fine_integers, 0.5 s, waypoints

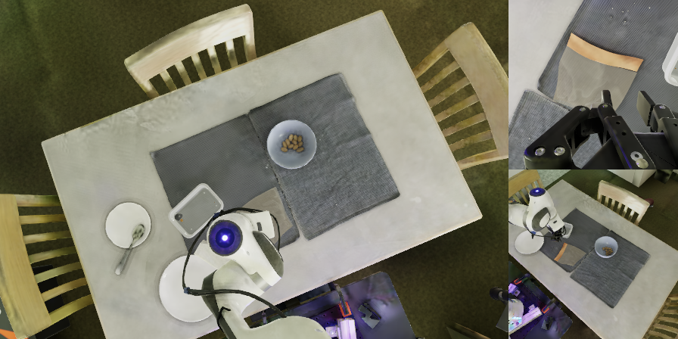R 469 58 154, 3 -9 -100, 82 56 -3, 35. Camera 451 32 1294, 13 -5 -99, -38 -93 0
46902,5830,15389,14296,27163,-1040,3454

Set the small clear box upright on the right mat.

52426,15610,9531,17703,25916,-1,3374
